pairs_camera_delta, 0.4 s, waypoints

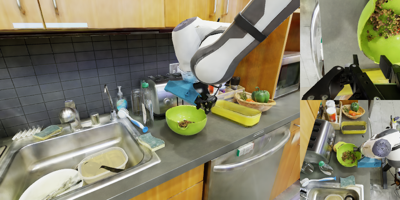R 215 36 623, 36 70 61, -54 -38 75, 40. Camera 403, -6 -94 -34

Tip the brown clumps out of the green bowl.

position x=-60 y=+22 z=-30 rotation rx=-0.8 ry=+17.7 rz=-1.3 grip=-1
